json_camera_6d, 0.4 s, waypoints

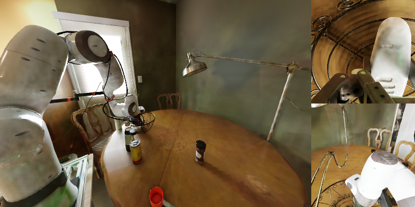R -154 230 841, 15 86 49, -92 -5 38, 48. Camera 466, -6 -96 -27
{"arm": {"position": [-0.154, 0.230, 0.841], "rotation": [-0.352, 0.506, -0.788, -0.924, -0.055, 0.378], "gripper": 0.048}}

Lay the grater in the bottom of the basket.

{"arm": {"position": [-0.154, 0.232, 0.841], "rotation": [-0.353, 0.506, -0.787, -0.924, -0.056, 0.378], "gripper": 0.015}}
